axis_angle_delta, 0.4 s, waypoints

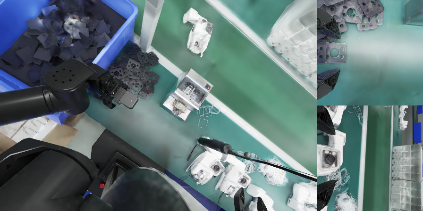R 209 -413 159, 88 9 -47, 10 -99 0, 92. L 210 283 38, 0 -26 -96, -100 -2 0, 65. Camera 162 200 752, 18 -11 -98, 57 -80 20

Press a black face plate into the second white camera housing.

right position: 0.0 0.0 0.0
left position: 0.1 0.1 -0.2; rotation: 0.06 0.02 -1.00 0.4; gripper: 6.3
